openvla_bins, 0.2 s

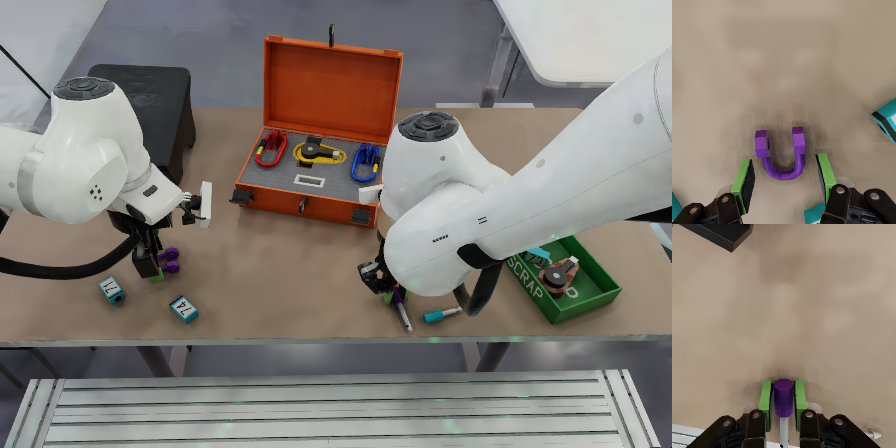R 98 114 836, -2 66 75, 96 -19 19, 17. L -305 64 867, -1 66 75, 24 73 -64, 55. Camera 713, 2 -66 -75

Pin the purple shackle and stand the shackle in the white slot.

128 128 128 128 128 128 1 128 130 130 128 128 128 175
